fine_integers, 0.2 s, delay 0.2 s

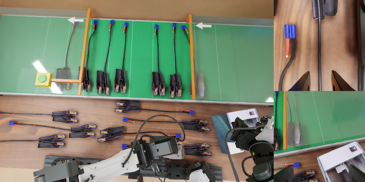R 193 -370 281, 75 -16 -64, -21 -98 0, 66. L 94 -136 62, 1 -50 -87, -100 -3 1, 26. Camera 145 3 858, 25 -1 -97, 3 -100 2
19289,-37032,28082,27509,-2923,12832,6650,9381,-13577,6199,19581,-19022,5132,2629

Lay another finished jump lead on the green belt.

19290,-37040,28084,27500,-2899,12856,6650,9614,-13647,5972,19798,-18953,5245,2580
